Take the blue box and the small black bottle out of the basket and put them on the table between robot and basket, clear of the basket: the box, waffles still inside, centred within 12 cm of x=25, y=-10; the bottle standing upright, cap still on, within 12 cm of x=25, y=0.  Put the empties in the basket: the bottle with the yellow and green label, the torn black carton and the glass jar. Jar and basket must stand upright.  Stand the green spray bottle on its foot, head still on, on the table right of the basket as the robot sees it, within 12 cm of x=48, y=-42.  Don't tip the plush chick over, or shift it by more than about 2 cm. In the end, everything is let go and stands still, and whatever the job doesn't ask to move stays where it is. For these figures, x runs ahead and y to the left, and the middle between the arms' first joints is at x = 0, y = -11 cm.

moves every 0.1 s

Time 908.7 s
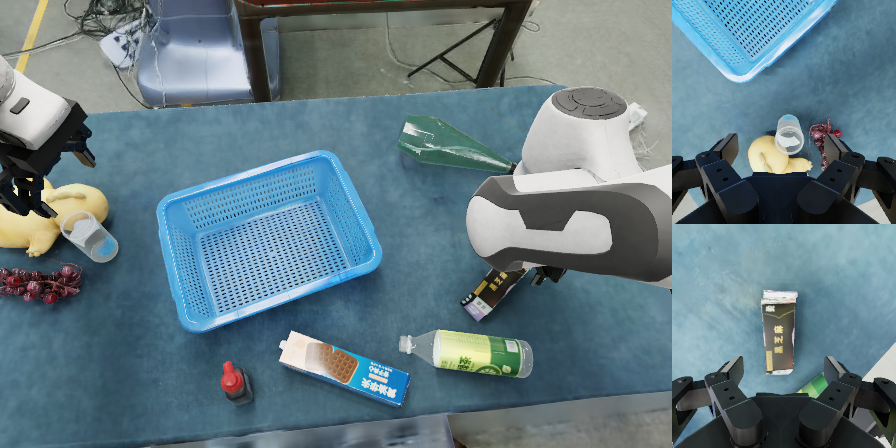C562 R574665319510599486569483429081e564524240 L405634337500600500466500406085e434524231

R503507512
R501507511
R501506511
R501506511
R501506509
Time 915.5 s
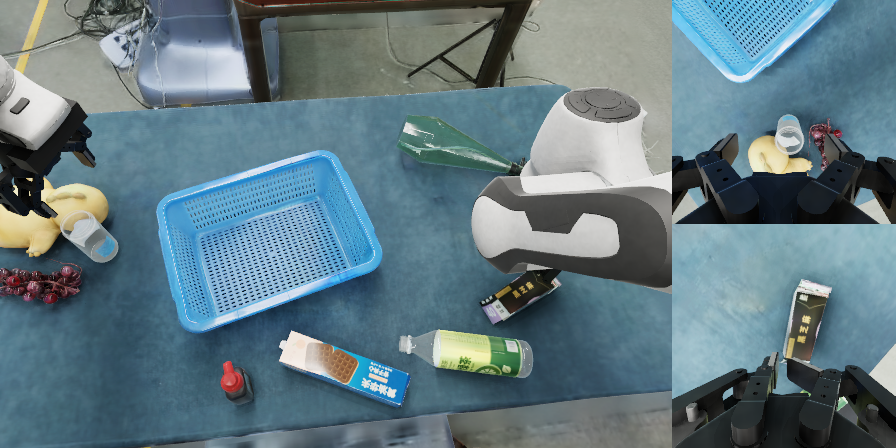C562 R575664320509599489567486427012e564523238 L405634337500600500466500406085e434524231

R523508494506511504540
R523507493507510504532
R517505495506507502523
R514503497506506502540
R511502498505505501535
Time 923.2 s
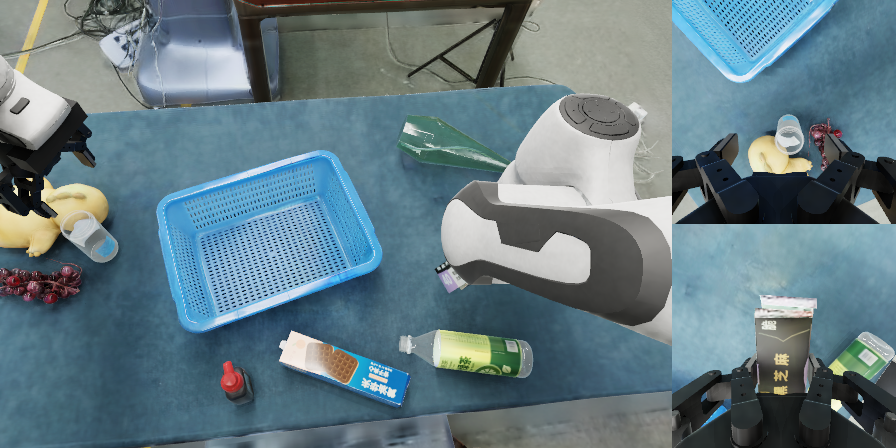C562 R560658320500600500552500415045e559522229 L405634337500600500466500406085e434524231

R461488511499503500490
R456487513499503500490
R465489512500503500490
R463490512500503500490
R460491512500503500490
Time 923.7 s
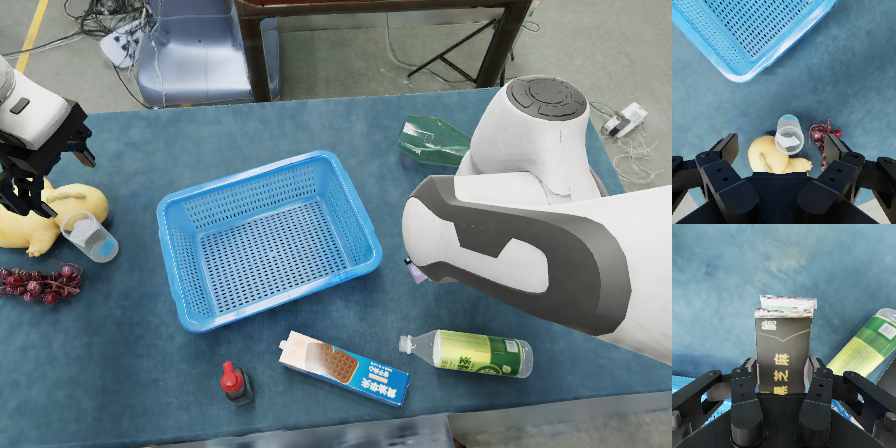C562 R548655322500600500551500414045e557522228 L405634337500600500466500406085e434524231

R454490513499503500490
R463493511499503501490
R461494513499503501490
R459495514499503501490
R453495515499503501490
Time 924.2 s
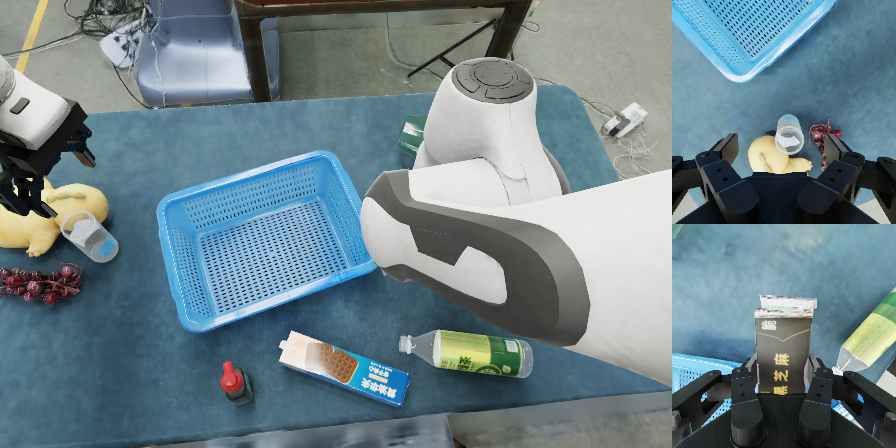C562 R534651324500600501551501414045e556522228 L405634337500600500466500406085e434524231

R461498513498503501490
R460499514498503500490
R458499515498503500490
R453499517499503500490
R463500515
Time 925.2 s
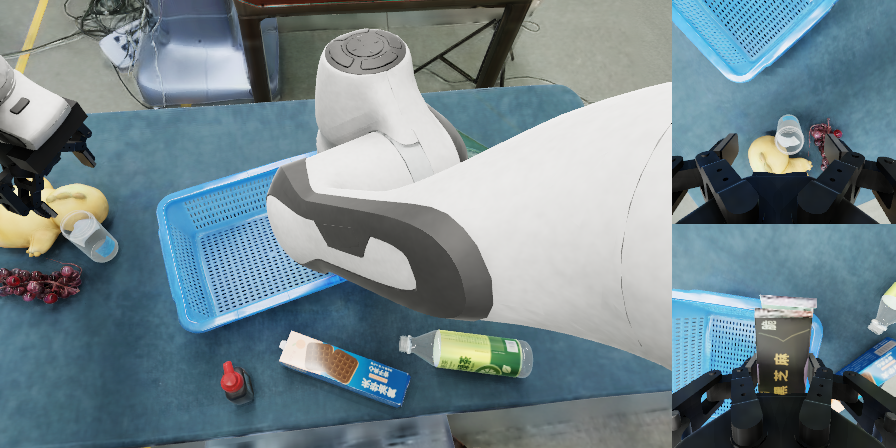C562 R506647329499600501549501413045e554524238 L405634337500600500466500406085e434524231

R458510516498503499490
R452512517499503499490
R453523519499503499490
R458533521499503499490
R466538522498503500490
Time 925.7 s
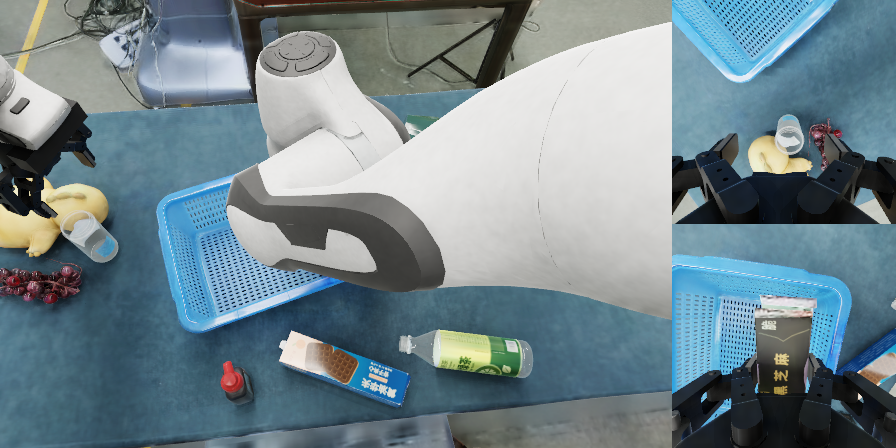C562 R492651331500600500548500412045e552527249 L405634337500600500466500406085e434524231

R475547520499503500490
R483553519
R488550516
R490552513
R490550513
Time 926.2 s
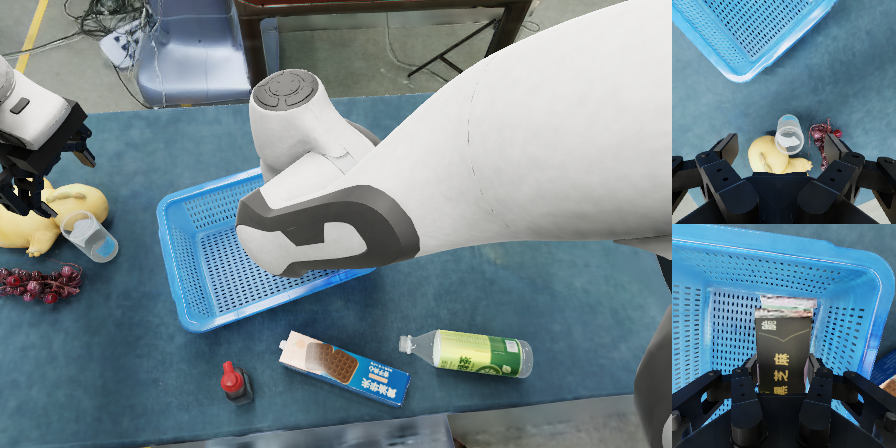C562 R489667333500600498547498412045e551533262 L405634337500600500466500406085e434524231

R491547512
R491536512
R492531511
R493527510502502500490
R493526510502502500490
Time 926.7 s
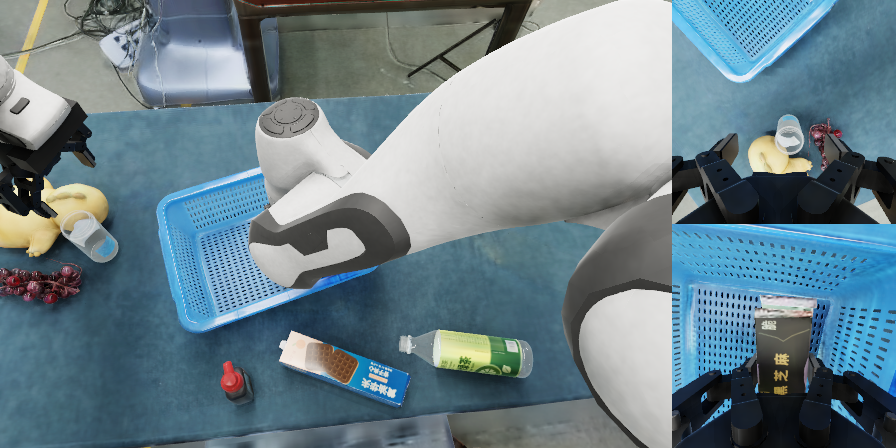C562 R489677333500600497547498412045e549538269 L405634337500600500466500406085e434524231

R494525509502502500490
R494521509503502500490
R494519509503502500490
R494518509
R494518508
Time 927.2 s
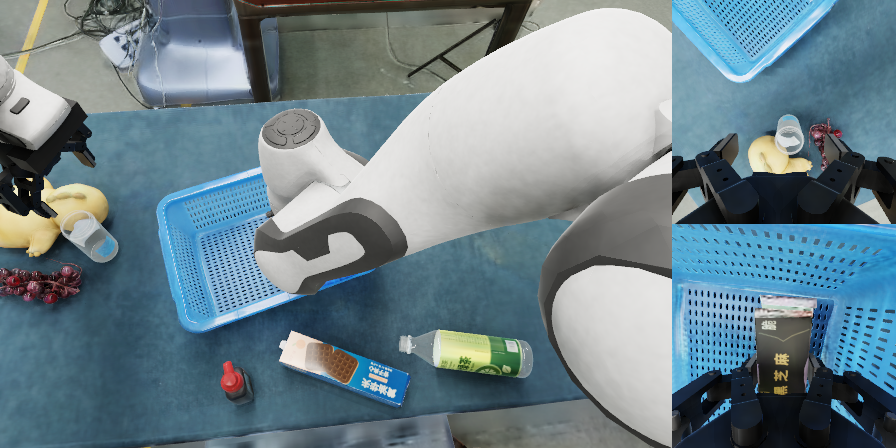C562 R489681332500600497546498411045e548540271 L405634337500600500466500406085e434524231

R494519508
R495520507
R495517508
R495515508
R494512508
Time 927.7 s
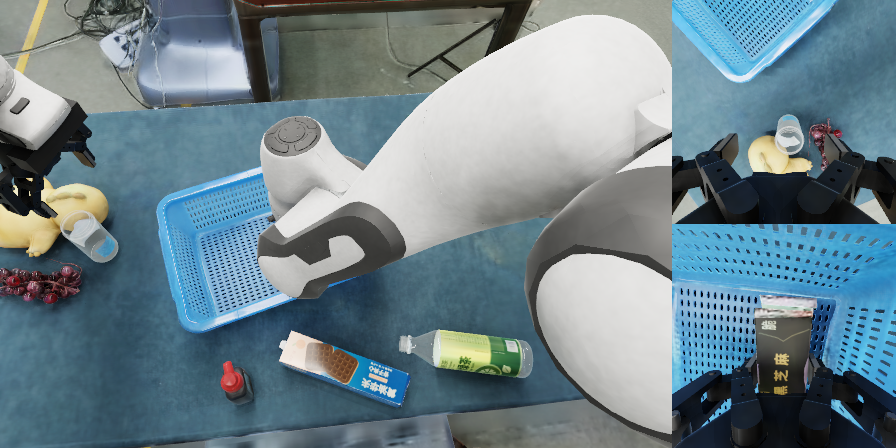C562 R489684332500600497546498411045e547541273 L405634337500600500466500406085e434524231

R494511509
R494510509
R494510509
R495509507
R496507505
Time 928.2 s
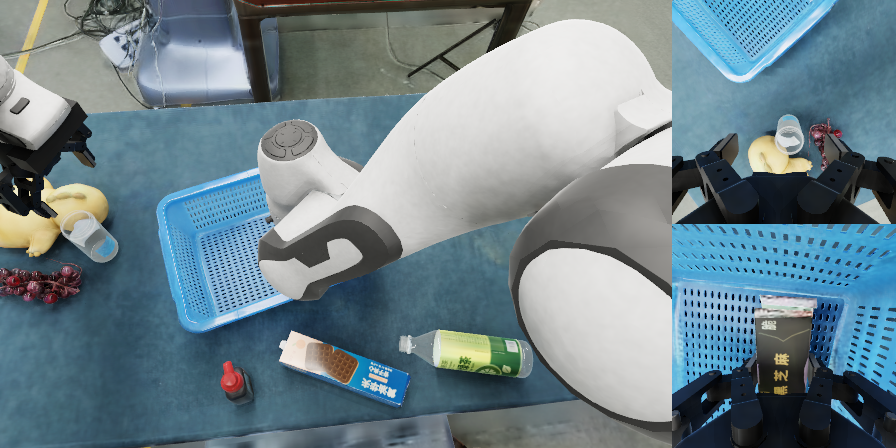C562 R488686334500600499545499411045e546543274 L405634337500600500466500406085e434524231

R498504503
R499501502
hold
hold
hold
hold
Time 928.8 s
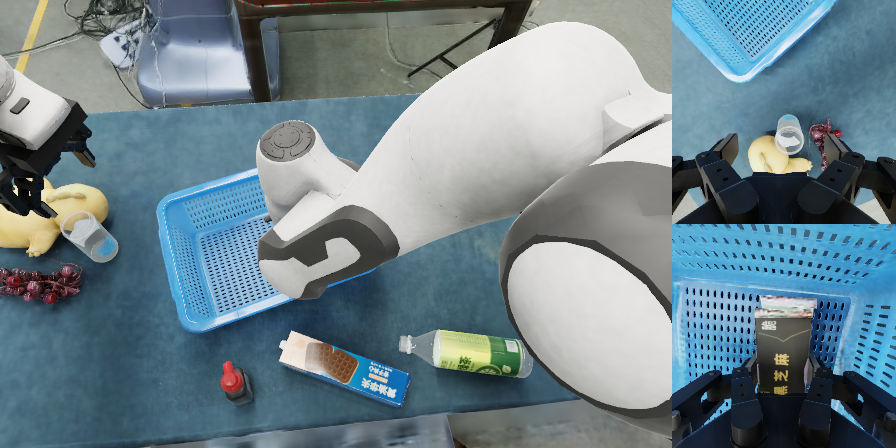C562 R487686334500600500545500411045e546544275 L405634337500600500466500406085e434524231

R501500499500499500522
R501500499500499500522
R501500499500500500522
R501500499500500500515
R501499499500500500506
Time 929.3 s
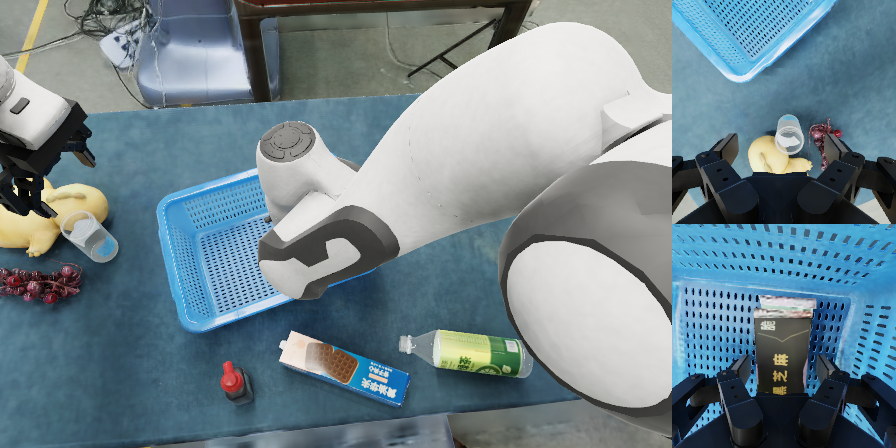C562 R487687334500600500545500411066e546543274 L405634337500600500466500406085e434524231

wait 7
R502486496
R504473493
R503455493499501500500
R504442492497503500500
R506428492494506499500
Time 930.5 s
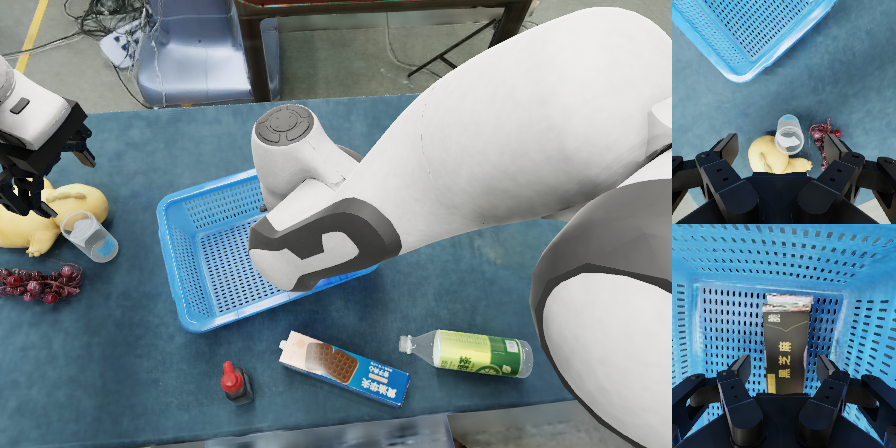C562 R486677335499600500542500409067e548539269 L405634337500600500466500406085e434524231

R508420492492509498500
R521423484491512498506
R532428477490513498506
R541448471490512499506
R546466467491510499500
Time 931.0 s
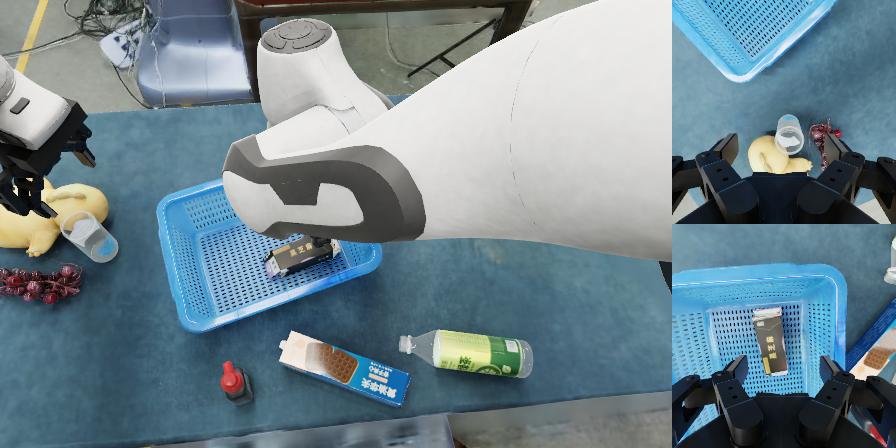C562 R494652332500600491527491404073e552529253 L405634337500600500466500406085e434524231

R547480463492509499500
R535489468494506499500
R534494468494505499500
R536496467494506500500
R541498464493507500500
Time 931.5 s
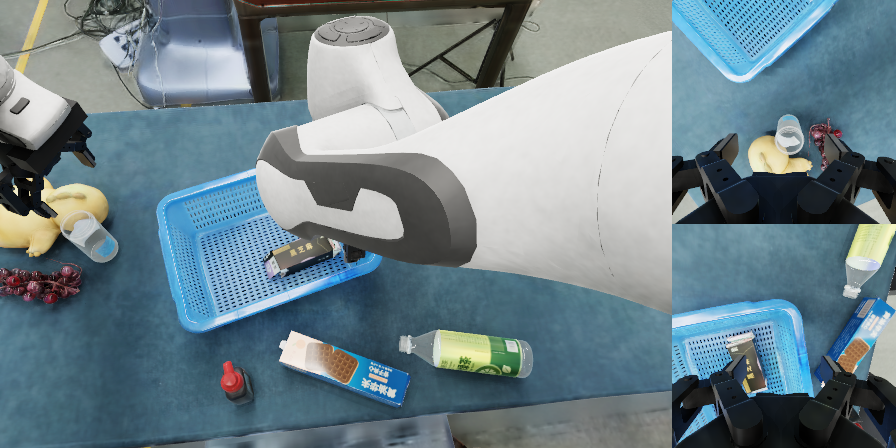C562 R506649325501599485518486403074e554525243 L405634337500600500466500406085e434524231

R535497470494505500500
R536499470494505500500
R536500468494506500500
R540502465494507501500
R533501470495505501500
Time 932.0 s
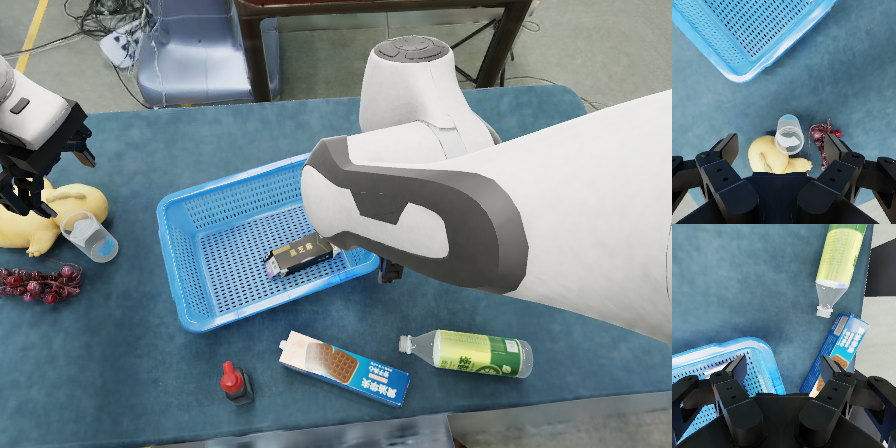C562 R521651316500598479508479402074e556523236 L405634337500600500466500406085e434524231

R533503470495506501506
R534505469494506501506
R537508466494507501505
R530506471495506501500
R530508471495506501500
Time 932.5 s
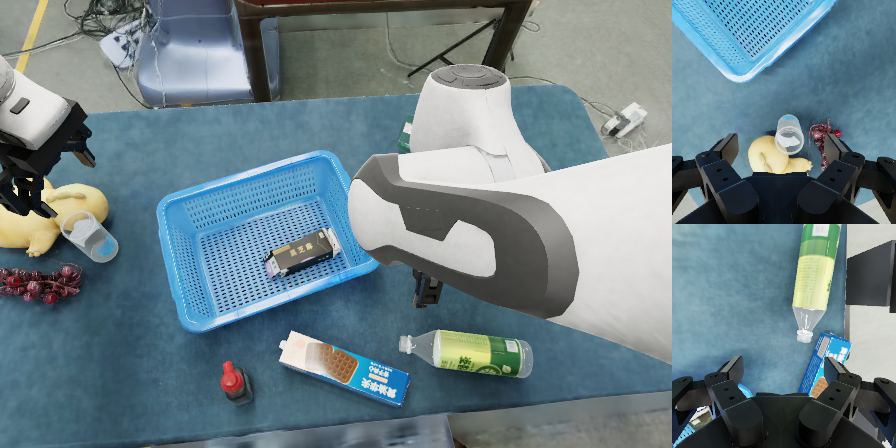C562 R533655308499597474499474403081e557522231 L405634337500600500466500406085e434524231

R530511471495507501500
R532513471494507501500
R527512475495506502500
R523512479496505502500
R518511483497504502500
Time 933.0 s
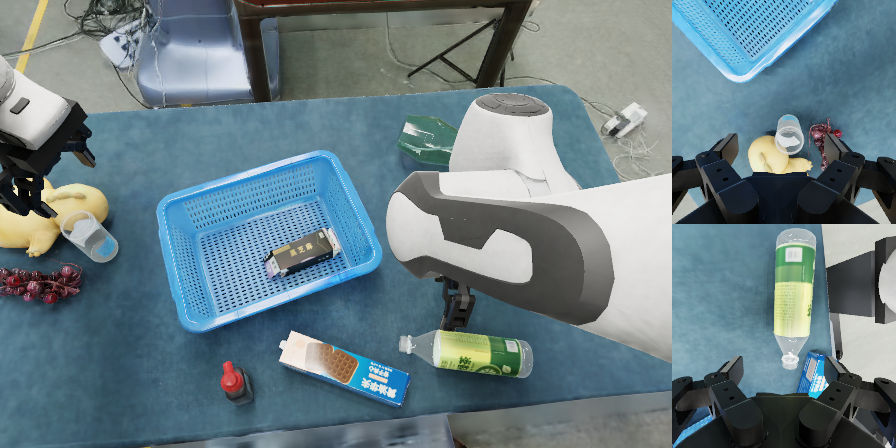C562 R544660300498595469491469406081e558522230 L405634337500600500466500406085e434524231

R515510485498504502500
R513509487498503502500
R511508489499502502500
R510507490499502502500
R509507491
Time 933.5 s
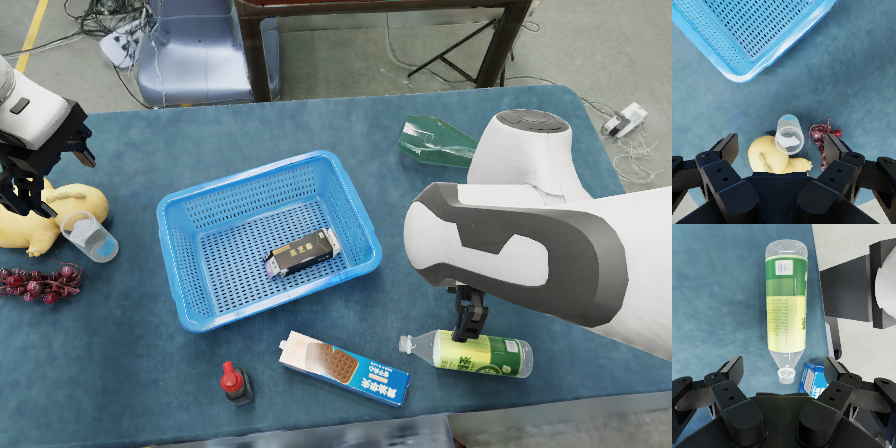C562 R548663297496594467487467406081e559522230 L405634337500600500466500406085e434524231

R508507491499501502500
R508507492498501502500
R507506492
R505505494
R504504495
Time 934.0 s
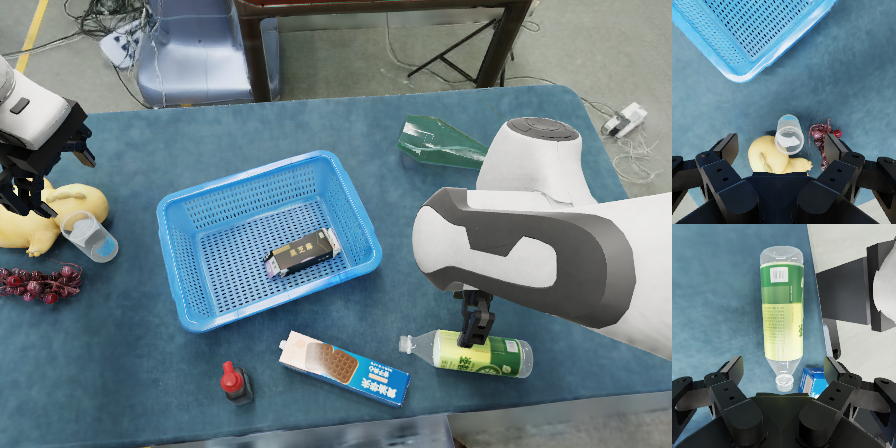C562 R551664296496594466485466407081e559522230 L405634337500600500466500406085e434524231

R502504496
R502503497
R502503497
R502503497
R501503497
R500503498
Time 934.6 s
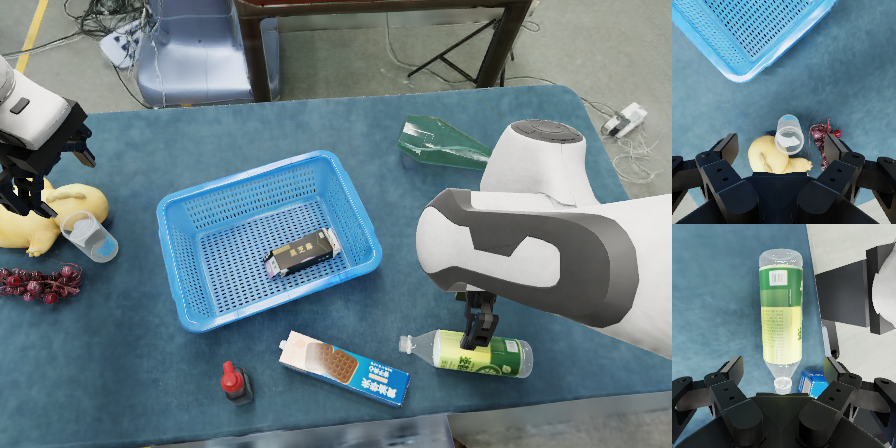C562 R552664295495594466486466407081e559522230 L405634337500600500466500406085e434524231

R499502499
R498501500
R498500501
R498500501
hold
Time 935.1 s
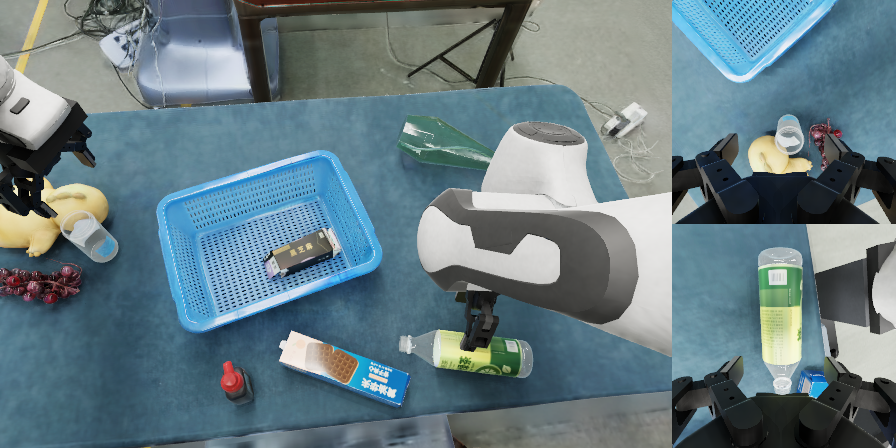C562 R551665295494594466486465407081e559522231 L405634337500600500466500406085e434524231

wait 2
R497510498
R495521496
R494534491500499499500
R494542486
R495543485499499499500
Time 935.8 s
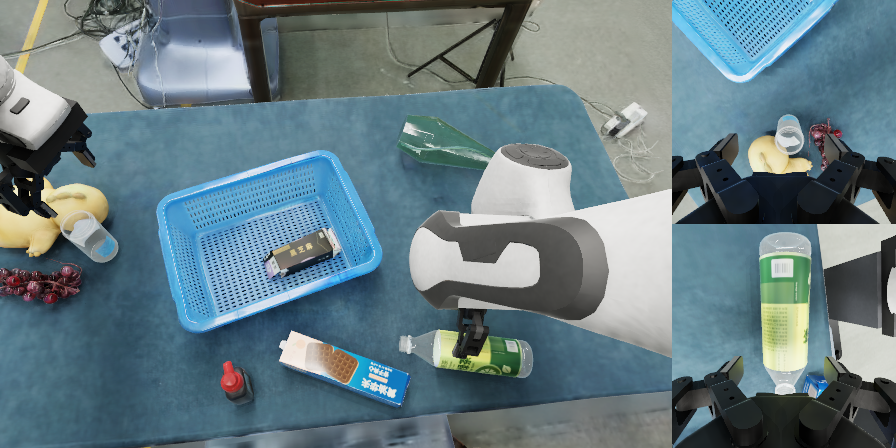C562 R550673293494594467488466407081e560523238 L405634337500600500466500406085e434524231

R496541486
R497532490
R499524493
R500517495
R501514496
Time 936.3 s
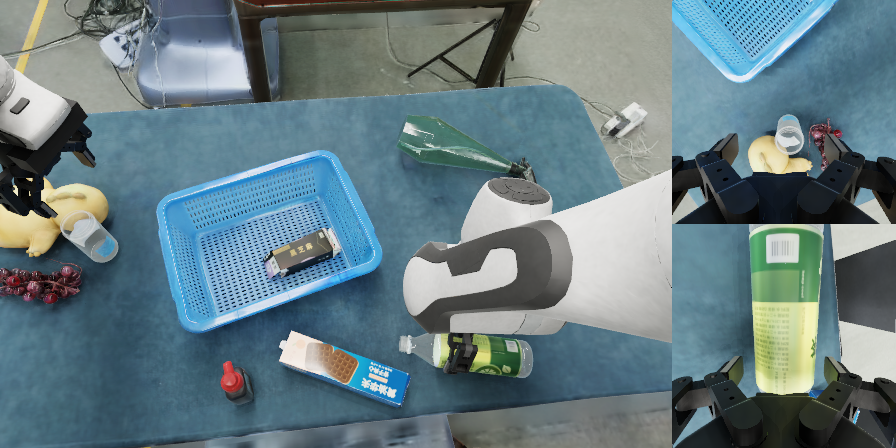C562 R549684289493594466488465407081e562526248 L405634337500600500466500406085e434524231

R502509497500500497460
R502505497500500497460
R502502498500500497460
R503501499500500497460
R503501499500500497460
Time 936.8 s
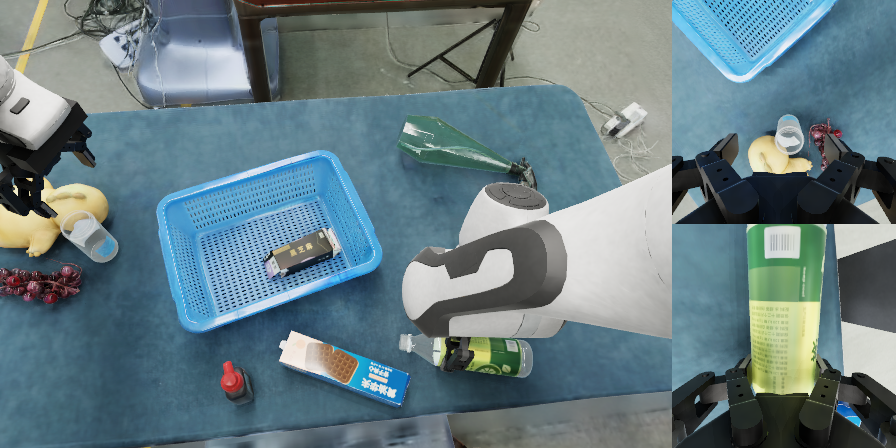C562 R549686289493594466489465407055e562527250 L405634337500600500466500406085e434524231

R503501499500500497460
R503501499500500497460
R503501499500500497460
R503501499
R503501499
R503501499
R503501499
R502488493
R501474486
R501459486
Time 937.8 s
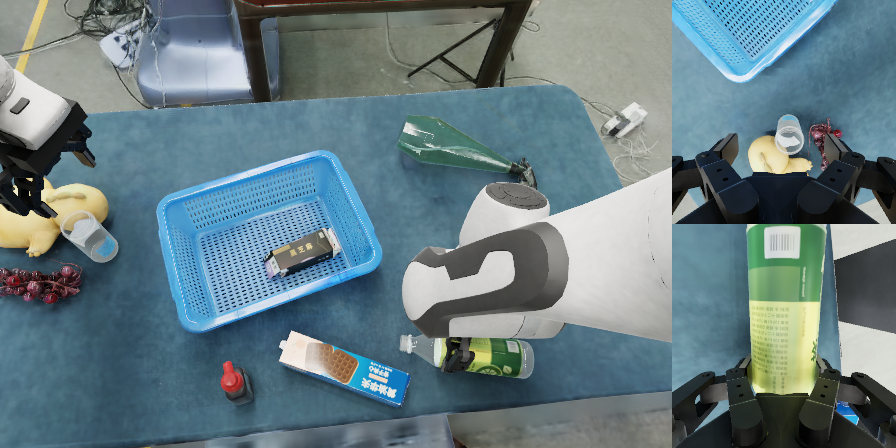C562 R549684288493593465488464407055e561526247 L405634337500600500466500406085e434524231

R500446488
R499433500503497498490
R498425509505494498490
R498441507505494499490
R498460504503496499490
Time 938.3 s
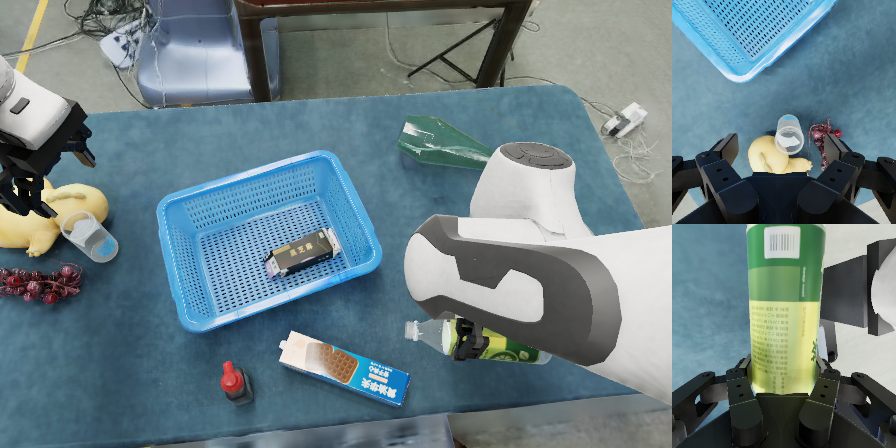C562 R548665290496595468491468406055e558522227 L405634337500600500466500406085e434524231

R498479498
R499490494
R499495494
R499495494
R499495496
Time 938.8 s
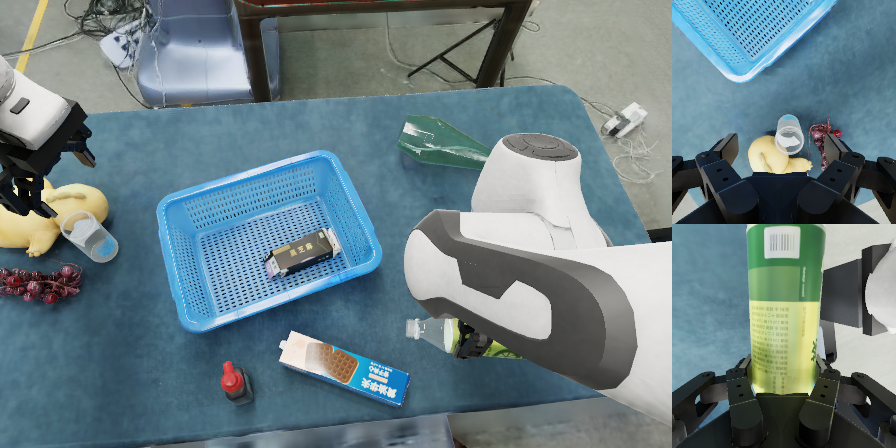C562 R548662290496595468492468406055e557522222 L405634337500600500466500406085e434524231

R499495498
R500496499
R501497500
hold
hold
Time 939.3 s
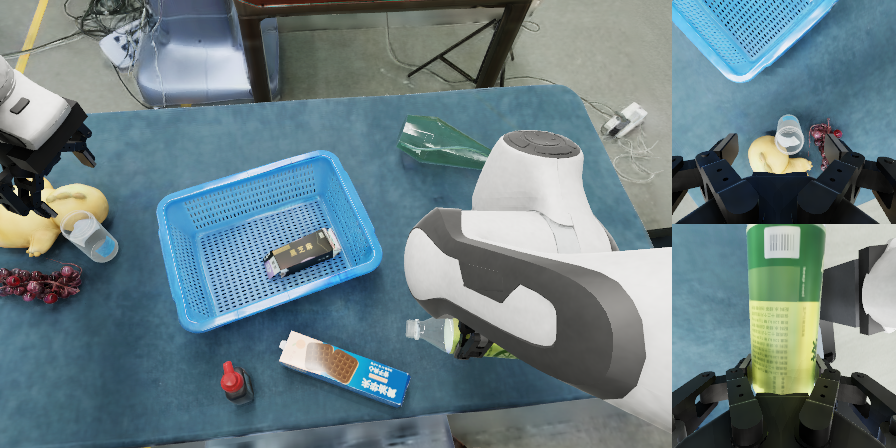C562 R548661290496595468493468406055e557522220 L405634337500600500466500406085e434524231

hold
hold
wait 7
R489493507501499500490
R478485513503497500490
R467477520504495500490
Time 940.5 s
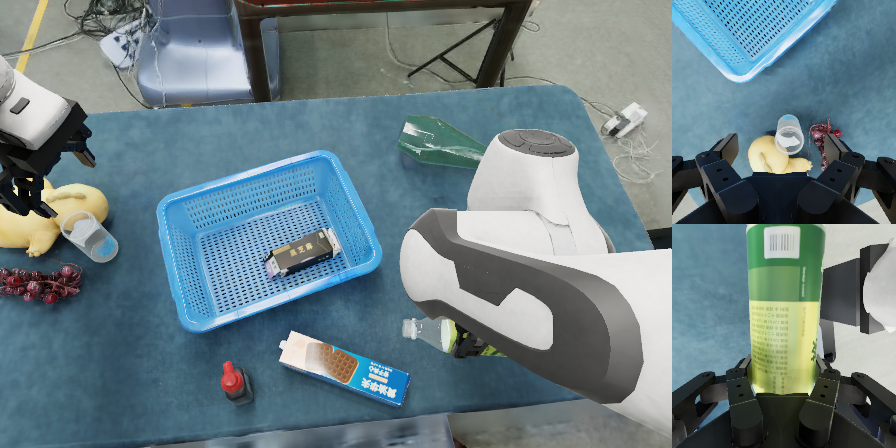C562 R546660291497595469495469405055e557522220 L405634337500600500466500406085e434524231

R461472524504495500490
R458470524503495500490
R468476519502497501490
R467479519502497501490
R466481520502497501490
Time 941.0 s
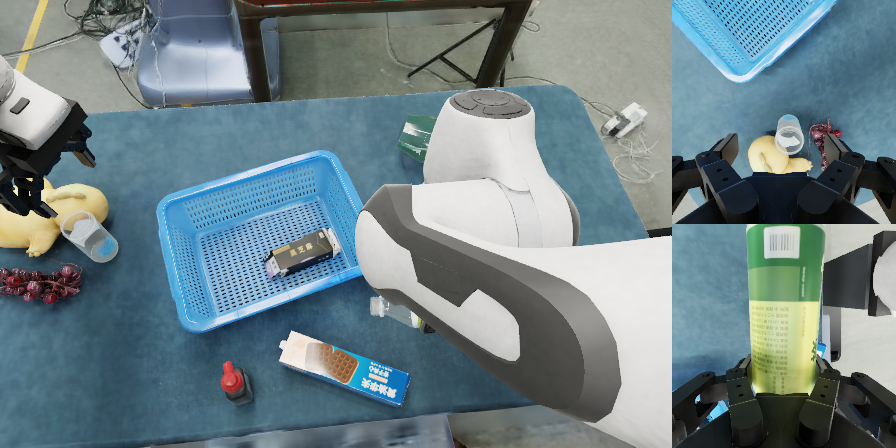C562 R533651298498597474502474403055e556522218 L405634337500600500466500406085e434524231

R460480522502496501490
R466484519501497500490
R463487520500496500490
R461491523500496501490
R457491526500495501490
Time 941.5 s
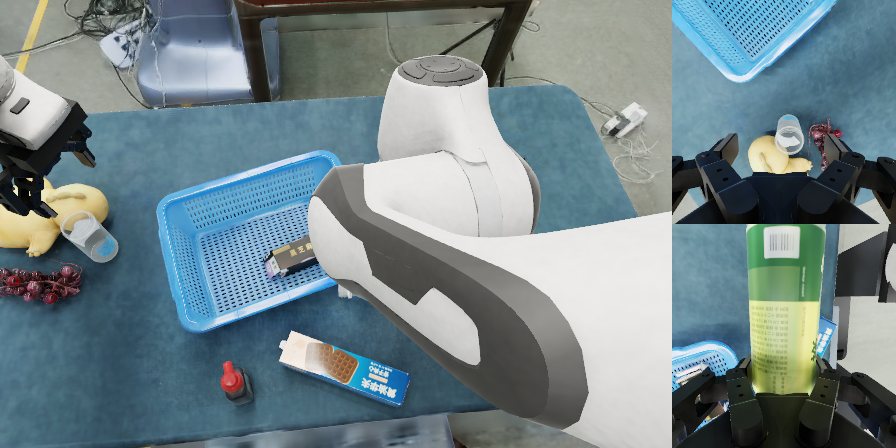C562 R522645303499598478507478403055e556522219 L405634337500600500466500406085e434524231

R464494523500497500490
R463496524500496500490
R462498526500496499490
R458498529501495499490
R464500526501496499490
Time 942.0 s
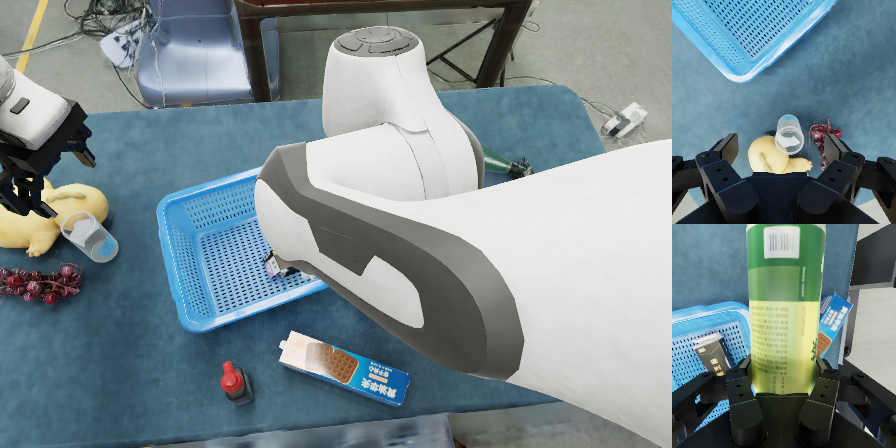C562 R508642310499598481514481403055e554522227 L405634337500600500466500406085e434524231

R462501527501496500490
R461503529502495500490
R456503532502495500490
R462504529502496500490
R460506530502496500490
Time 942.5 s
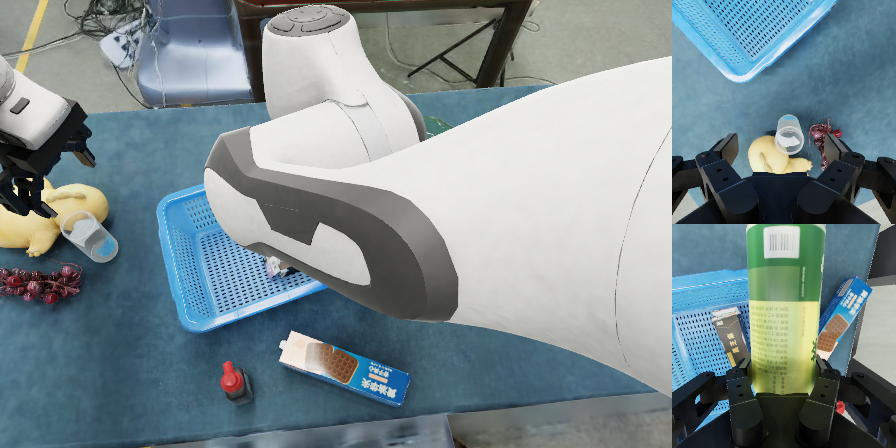C562 R496641317501599484520484403055e552524237 L405634337500600500466500406085e434524231

R458509531503495501490
R453511534503495501490
R460510529502496501490
R459514529502496501490
R458517531503496501490
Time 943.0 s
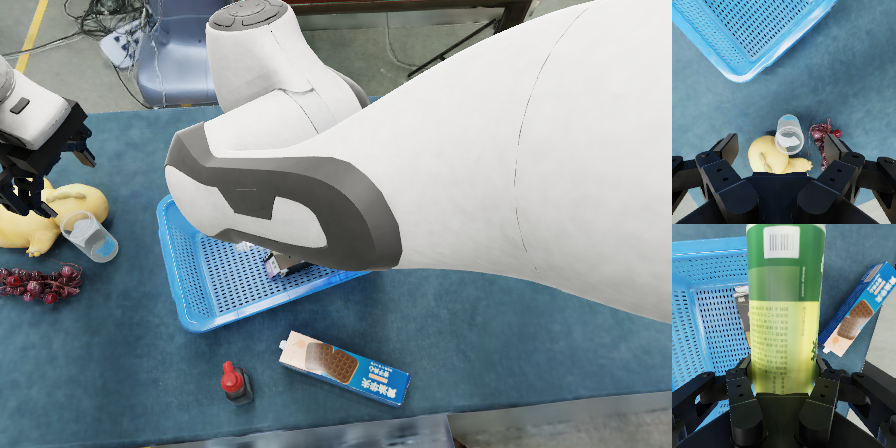C562 R483644324502599487526487404055e550527248 L405634337500600500466500406085e434524231

R454519533503496501490
R459517528502497502490
R459521529502496502490
R460524532503496502490
R458527535504495502490
